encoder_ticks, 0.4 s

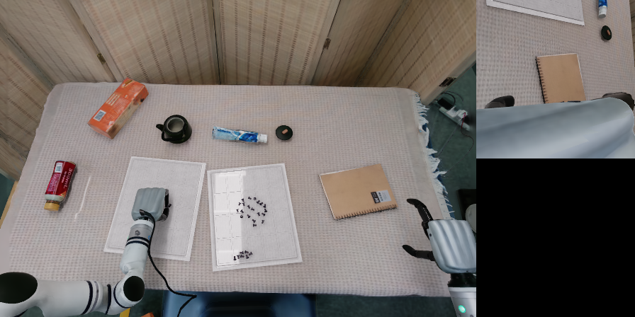R joints 2 -67 5 -88 -88 86 -5, 332 -424 196, 49 42 -77, 85 -5 52, 103, tips -18 69 145, -20 159 147, -29 79 93, -42 84 75, -56 85 63. L joints -49 -96 -6 -87 24 69 42, 438 212 23, 9 -38 -92, 100 7 7, 5, tips 4 100 109, 25 111 140, 24 81 82, 39 86 72, 57 83 68. Camera 208 -20 875, 42 1 -91, -2 -100 -2
2072,1282,2101,1043,1044,3024,1990,103,-18,69,145,-20,159,147,-29,79,93,-42,84,75,-56,85,63,1493,955,1981,1053,2322,2837,2528,5,4,100,109,25,111,140,24,81,82,39,86,72,57,83,68

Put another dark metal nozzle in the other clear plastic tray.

2072,1282,2101,1043,1044,3024,1990,103,-17,69,145,-20,159,147,-29,79,93,-42,84,75,-56,85,63,1423,1022,1966,1007,2326,2753,2542,0,5,100,110,25,112,140,24,81,82,39,86,72,57,83,68
